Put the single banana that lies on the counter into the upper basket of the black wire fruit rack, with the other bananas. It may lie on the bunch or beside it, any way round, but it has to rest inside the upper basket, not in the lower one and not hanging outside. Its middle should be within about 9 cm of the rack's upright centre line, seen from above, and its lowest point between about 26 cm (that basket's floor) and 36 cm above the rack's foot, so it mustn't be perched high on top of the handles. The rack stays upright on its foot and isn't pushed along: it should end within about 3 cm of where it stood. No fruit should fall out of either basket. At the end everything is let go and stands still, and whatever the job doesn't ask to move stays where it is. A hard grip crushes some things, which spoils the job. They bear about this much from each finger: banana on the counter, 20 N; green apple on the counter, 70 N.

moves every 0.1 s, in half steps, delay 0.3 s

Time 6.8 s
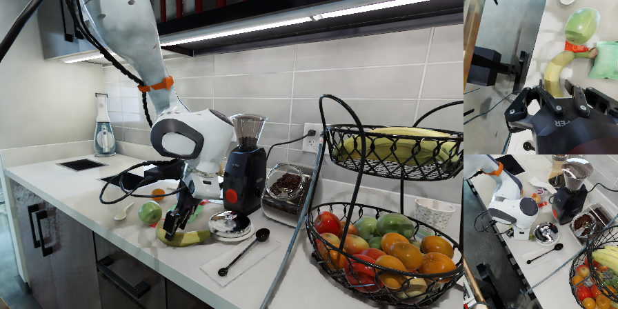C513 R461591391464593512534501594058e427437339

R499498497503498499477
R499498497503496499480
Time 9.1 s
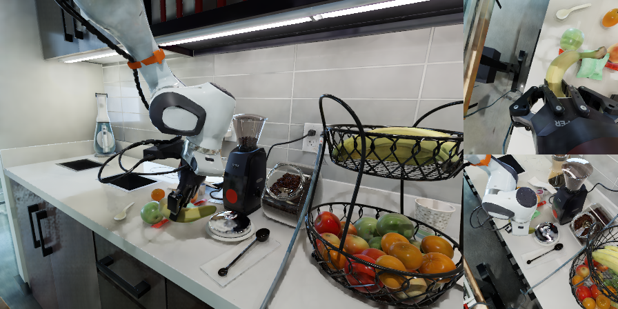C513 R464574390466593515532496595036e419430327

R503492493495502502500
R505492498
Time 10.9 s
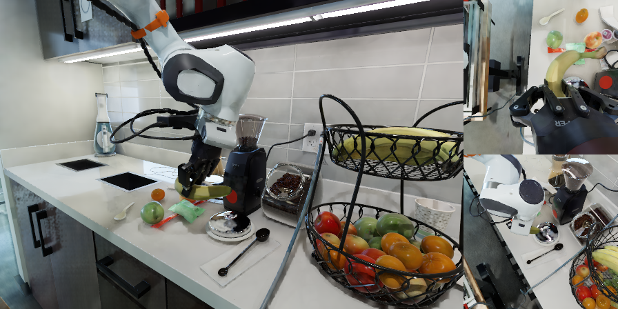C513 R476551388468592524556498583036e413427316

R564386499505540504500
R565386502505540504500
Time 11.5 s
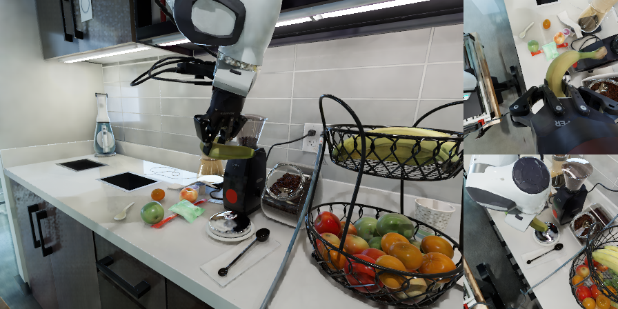C513 R491524386475590537579497561036e407426307

R572390501505542504500
R579394502505540504500
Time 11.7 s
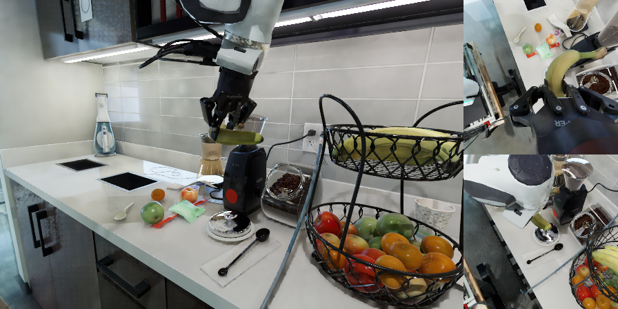C513 R496515385479589540585496552036e406426306

R585398502505540504500
R593404499506540505500
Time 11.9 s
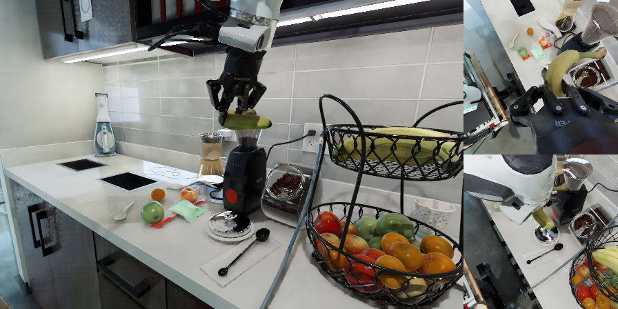C513 R501506384483589543591497542035e405426305

R602412499507540503500
R606430499505536503500
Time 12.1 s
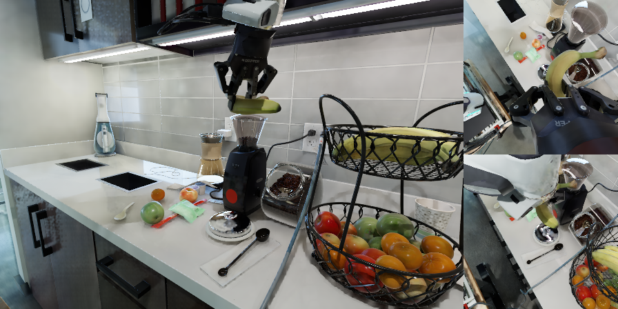C513 R506498383488588546595497532035e405426305

R605446503505532503500
R596460507505526503500
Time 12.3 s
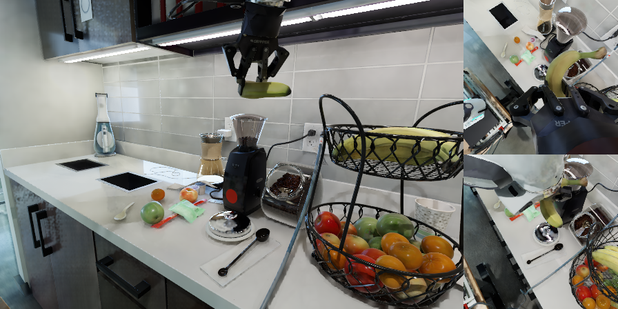C513 R514488380494587548598496519035e406426305

R599472506507524503500
R602480504507526503500
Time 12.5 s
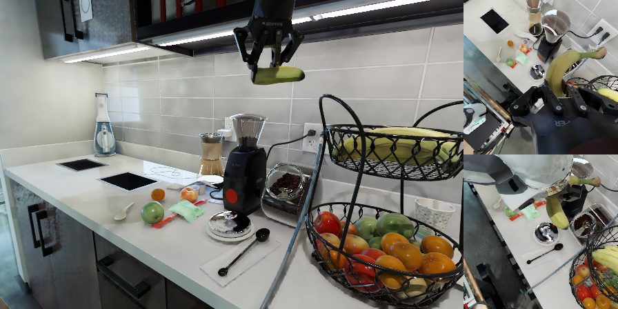C513 R519484378498587549599496512035e407426306

R600486503507524503500
R604492500508524502500
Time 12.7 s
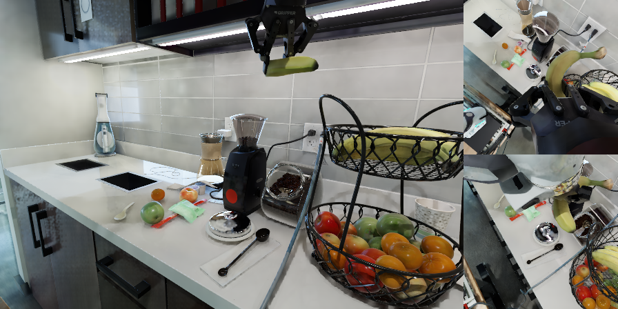C513 R525481377501587549600496506035e410426307

R606498499508524502500
R604502500506524501500
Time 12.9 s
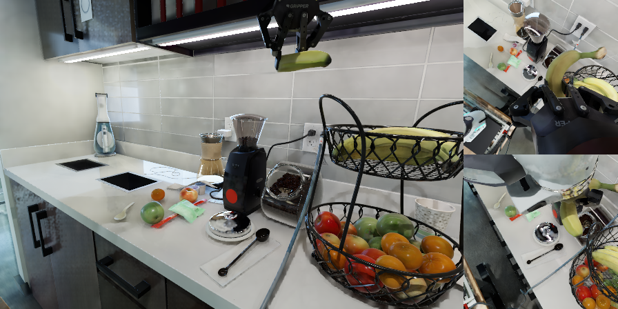C513 R533479374505587550600496497035e413427309

R609506498507526499500
R614508498508526497500
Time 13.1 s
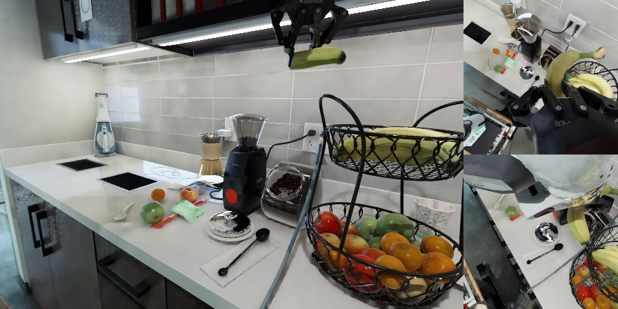C513 R537479373506586550600497493035e416427311

R614510498508526497500
R614516496508526497500
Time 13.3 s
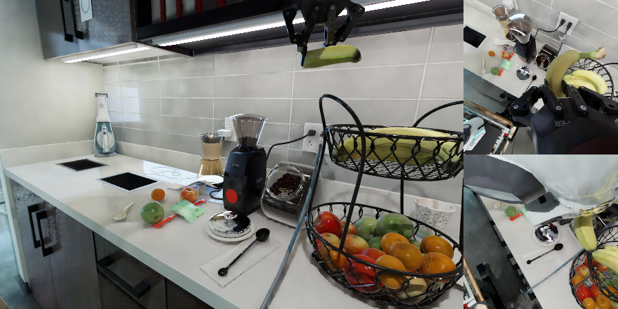C513 R543479370509586550599498486035e419428312

R614522496507526494500
R610524496507524494500
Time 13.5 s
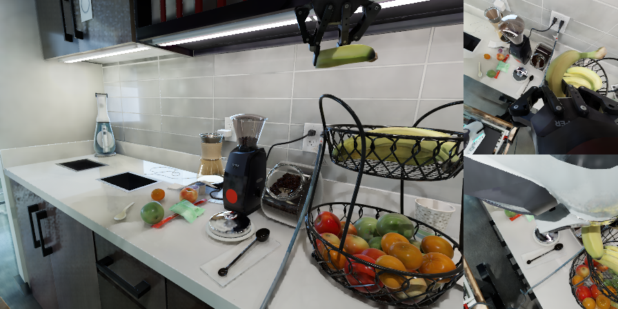C513 R549479368512586550598498480035e422429314

R588522506507516494500
R578522508506514496500
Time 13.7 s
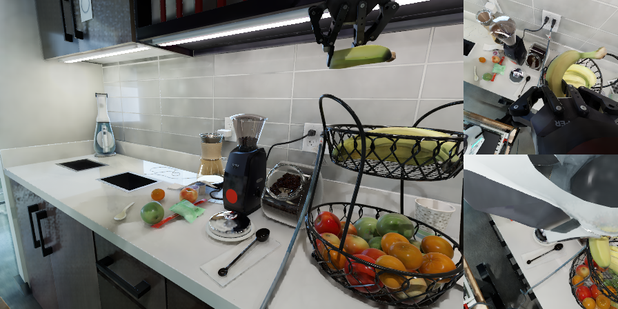C513 R557480365516585550596498473035e427431316

R571520509507514494500
R568520510505512494500
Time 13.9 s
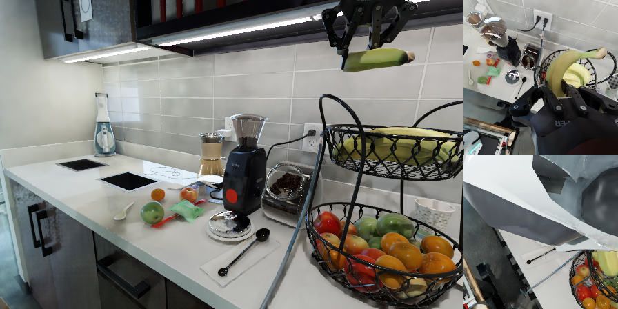C513 R561482363518585549595498469035e429432317

R564520510505512494500
R557518511504510495500
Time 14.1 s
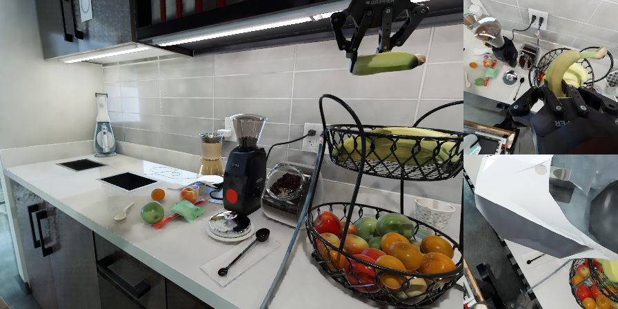C513 R564483362519585549594498467035e431432317

R553516514506510496500
R550514515507508494500
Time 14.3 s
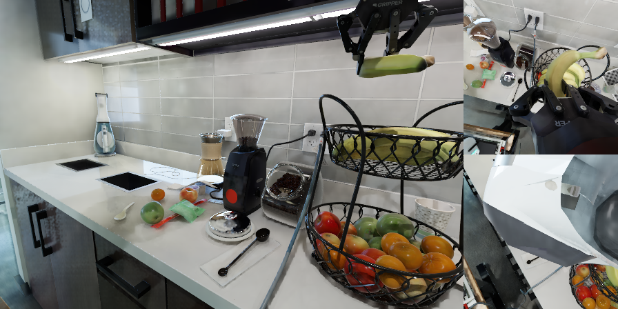C513 R566484361521585549594498465035e432433318

R549514514505508494500
R547516513505508494500
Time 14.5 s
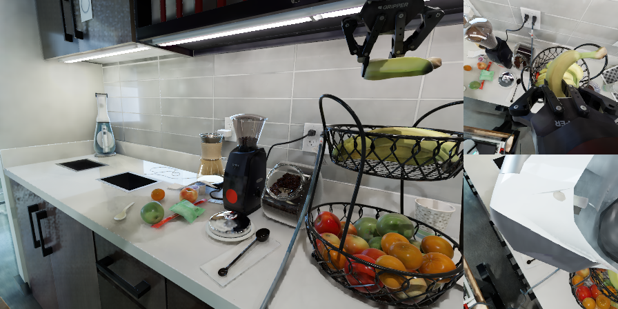C513 R568484361521585548593498463035e434434318

R544514514505508494500
R541512517504506495500
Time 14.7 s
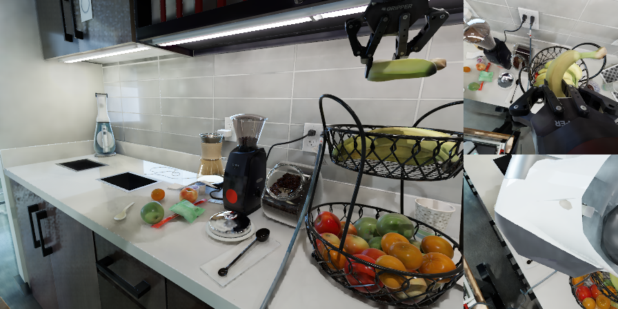C513 R569485360522585549592498462035e434434319

R536510517504504495500
R534508518504504495500
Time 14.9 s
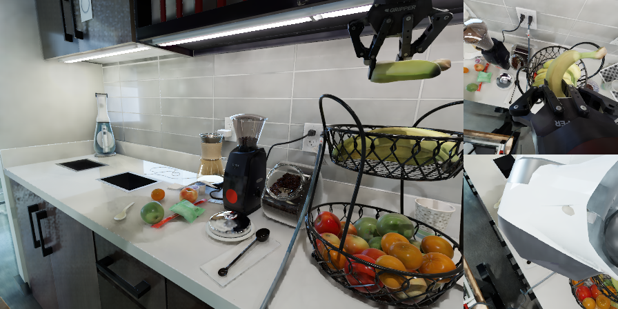C513 R571486360523585548592498461035e435435319

R531508519506502496500
R528508520506502496500
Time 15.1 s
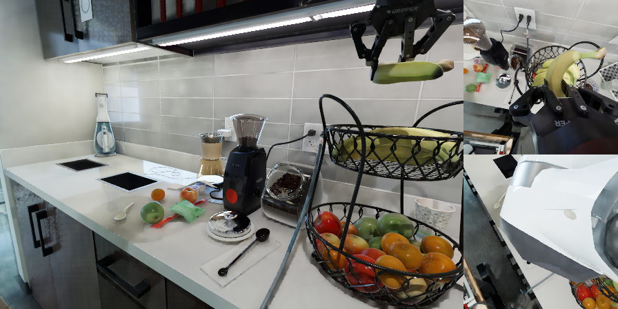C513 R571486360523585548592497460035e435435319

R528508520506502496500
R525508516504502495500
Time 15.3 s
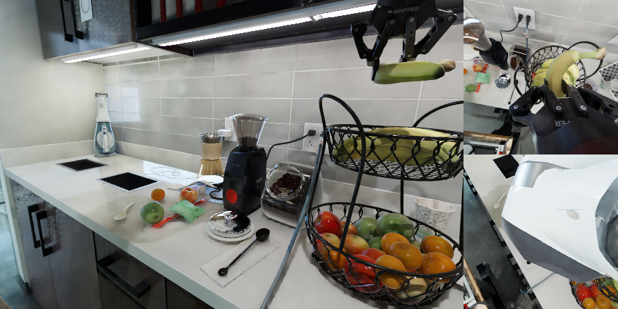C513 R571486360523585548592497460035e436435319

R519508511
R510504507
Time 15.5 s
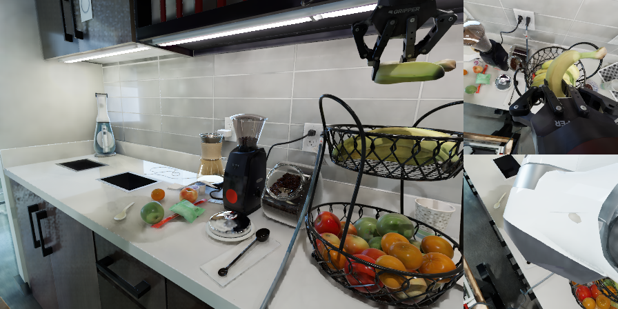C513 R573486361524584549591498459035e437435320

R503498504
R497496501
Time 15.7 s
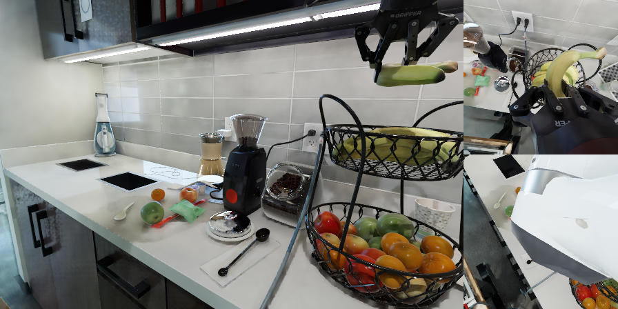C513 R575487362525583550591498458035e438436320

R496494500
R496498500
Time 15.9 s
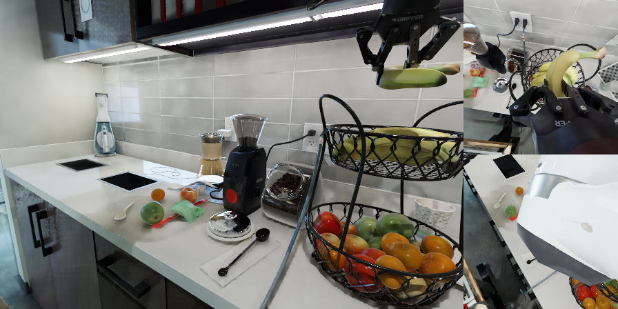C513 R576487362525583550591497458035e438436321

R494498499
R494500499
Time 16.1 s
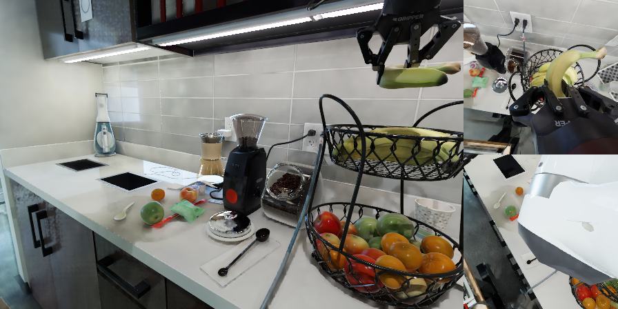C513 R576487362526583550591497458035e438437321

R494500499
R494500499
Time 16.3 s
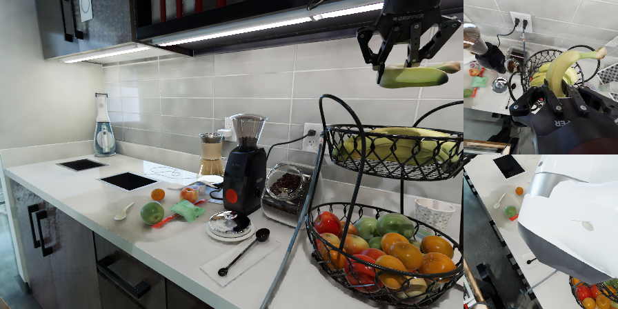C513 R576487362526583550591497459035e438436321

R494500499
R494500499
R494500499
R494502499
R496502500
hold
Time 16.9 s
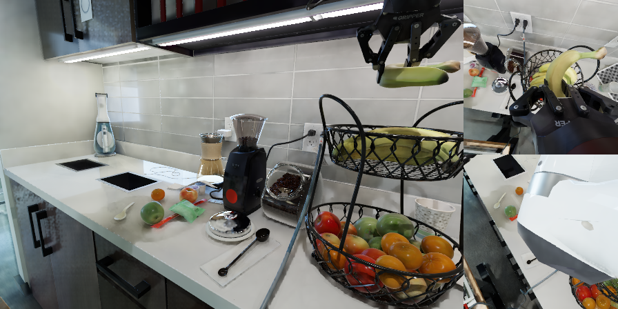C513 R576487362526583550591497459035e438436321

hold
hold
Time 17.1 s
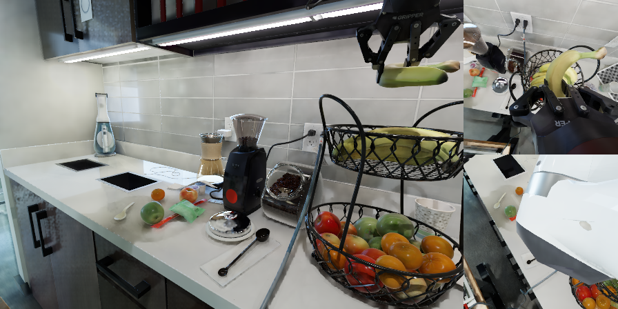C513 R575487362526583550591497459035e438436320

hold
hold
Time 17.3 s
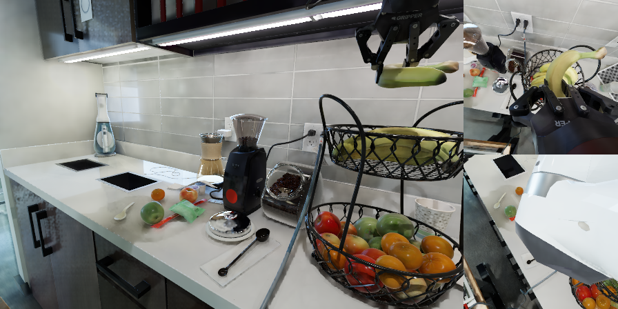C513 R575487362525583550591497459035e438436320

R502528510
R502556519
R501562521
R502566523
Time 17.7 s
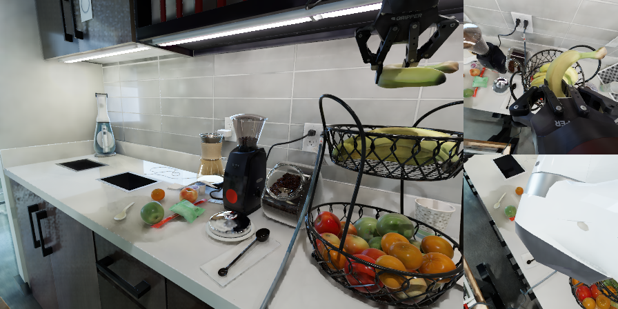C513 R575487362526583550591497459035e438436321

R507558523
R510552522498498499500
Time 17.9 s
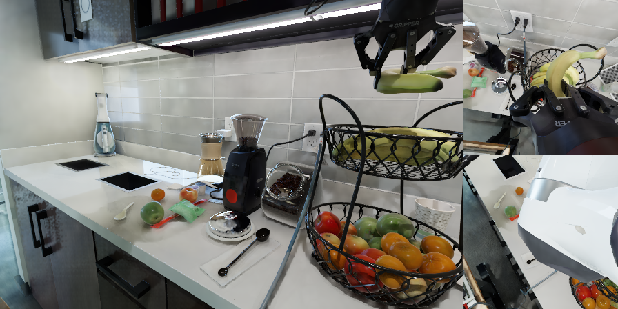C513 R575492364526583550591497459035e438436321

R512546521
R513532515
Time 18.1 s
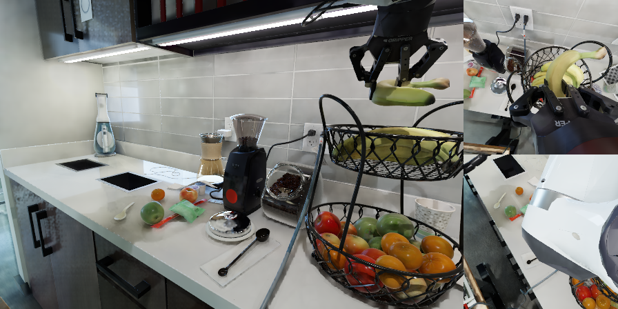C513 R574496365525583550591497459035e438436321

R514528513
R515524511
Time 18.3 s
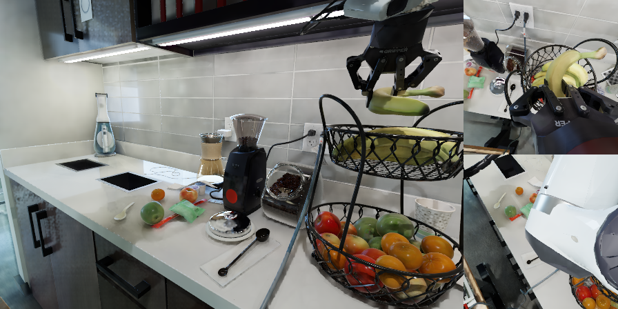C513 R574500367525583550591497460035e438437322

R515522511
R514522513
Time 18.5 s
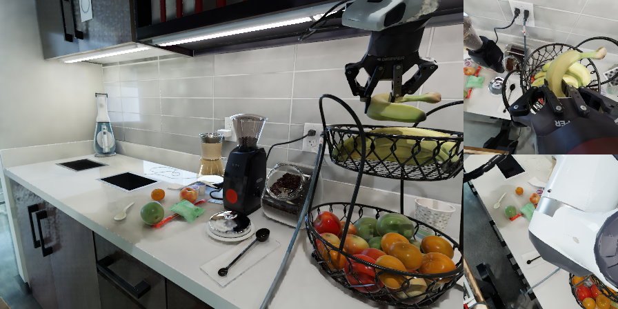C513 R575502367525583550592497460035e439437323

R514524513
R514524513
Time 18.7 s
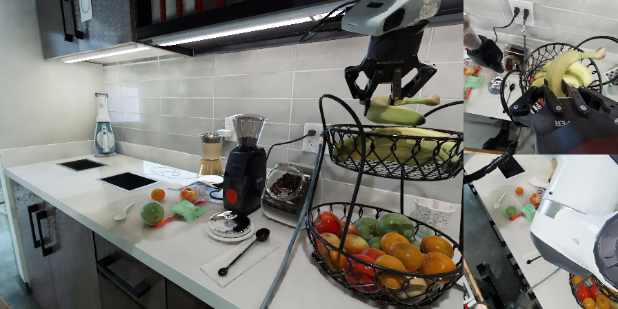C513 R575503368525583550592497460035e439437323

R513520510
R512516508
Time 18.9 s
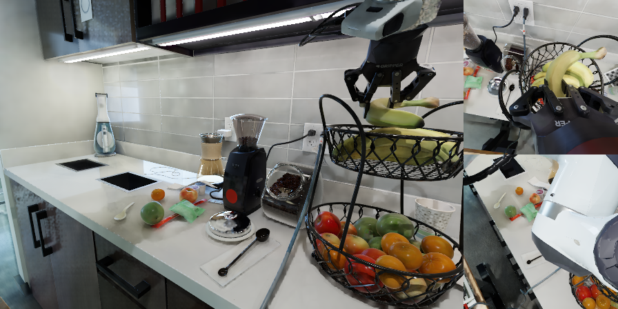C513 R575504368525583550592497460035e440438323

R512510508
R510506507
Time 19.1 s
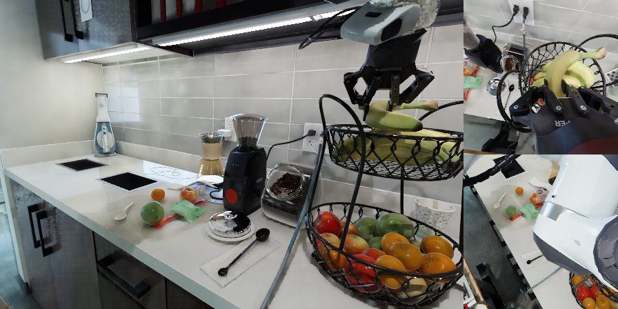C513 R575506369525583550592497460035e440438324

R510506507
R510506507
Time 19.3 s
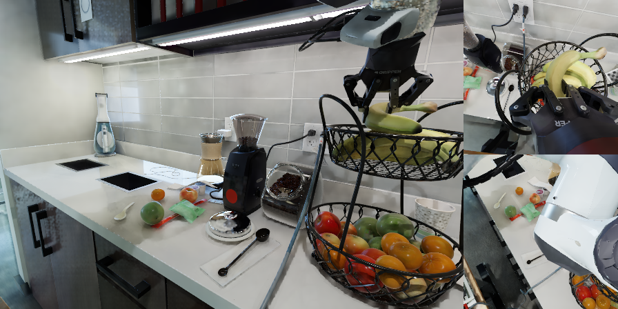C513 R575506369525583550592497460035e440438324

R511506505
R510504502
R509500500
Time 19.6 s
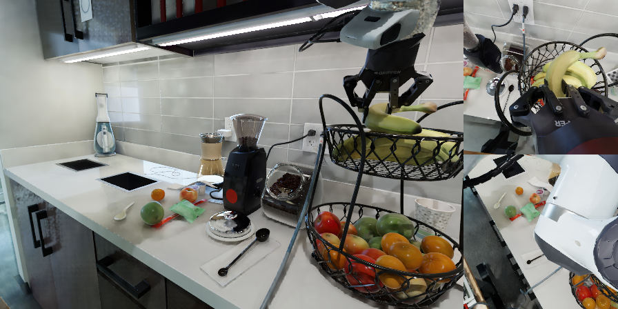C513 R575506369525583550592497460035e440438324

R508496497
R505496498
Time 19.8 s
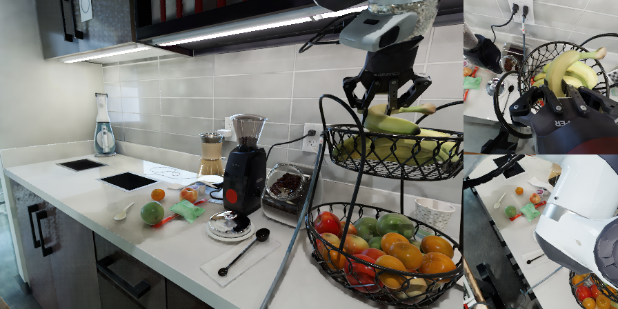C513 R576507370525583550592497460035e441438324

hold
hold
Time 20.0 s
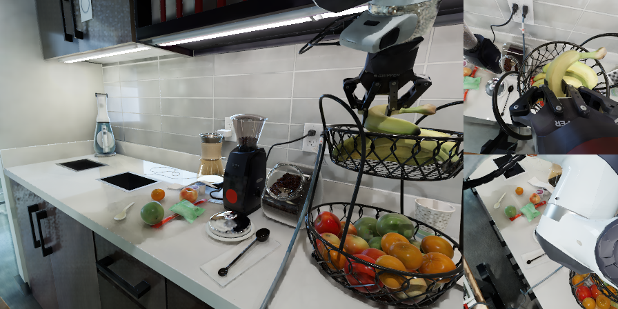C513 R576507370525583550591496460035e441439324

hold
hold
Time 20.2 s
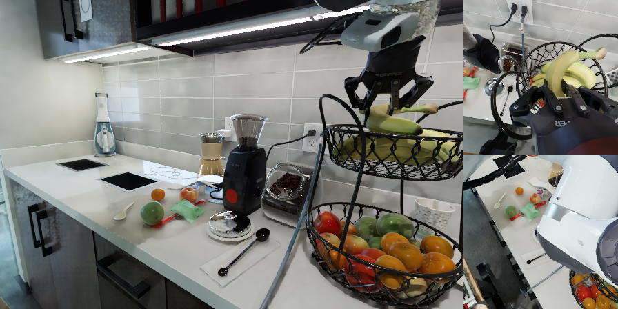C513 R577507370526583550591496460035e441439325

hold
R496500500501500503518
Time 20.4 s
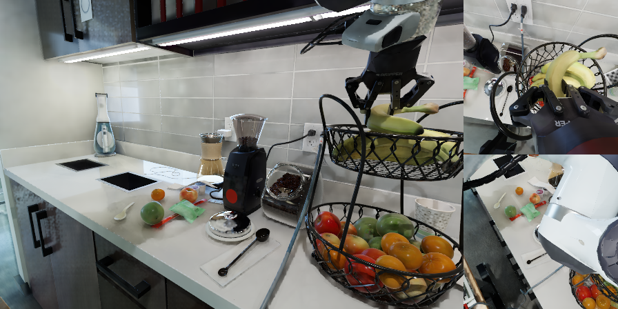C513 R577507370526583549591496460035e441439325

R496500500501500503518
R496500500501500503516
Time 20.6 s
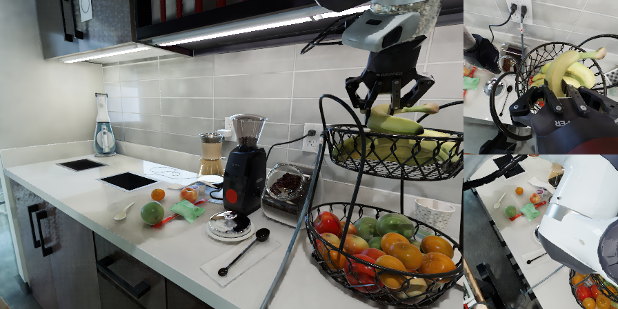C513 R577507370526583549591496460035e441439325

R496502500501500503506
R496506498
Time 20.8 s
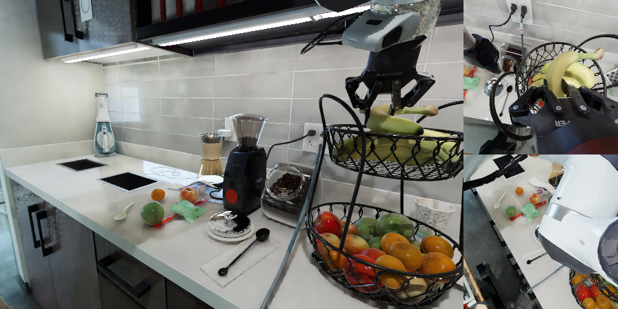C513 R577507370526583550591496460047e441439325

R496506498
R499504497
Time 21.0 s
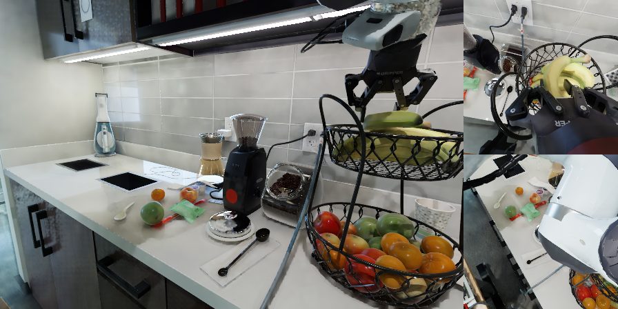C513 R577506370526583550591496460054e441439325

R499504497
hold
